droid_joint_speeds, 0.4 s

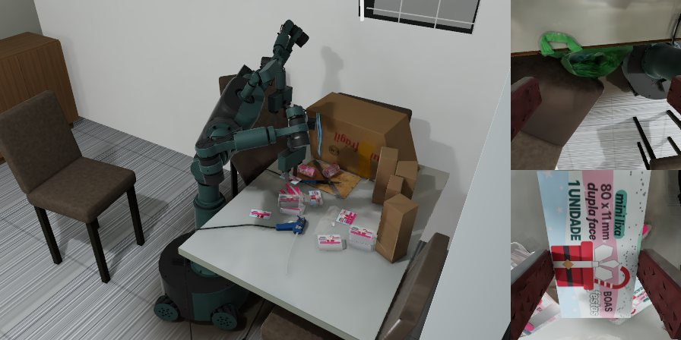R joints 38 107 144 78 -69 55 -63, 444 -19 106, -1 0 -100, 52 85 -1, 49. L joints -85 50 10 -149 -135 70 -70, 349 308 219, 2 -2 -100, -45 -89 1, 78. Base. Head -8 63. Camera 578 -1673 1271, -14 81 -56, 98 18 0

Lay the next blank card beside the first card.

[0.29, -0.07, 0.15, 0.72, -0.18, -0.10, -0.08, 0.46, 0.00, 0.00, 0.00, 0.00, 0.00, 0.00, 0.00, 0.09, 0.000, 0.000, 0.000, 0.00, 0.00]
